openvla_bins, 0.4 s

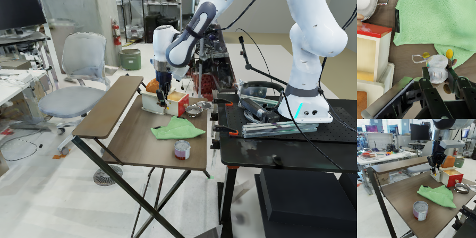R -69 -85 1146, -2 83 55, -27 53 -80, 31. Camera 675, 0 -85 -53

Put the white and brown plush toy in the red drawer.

156 70 174 130 149 145 0
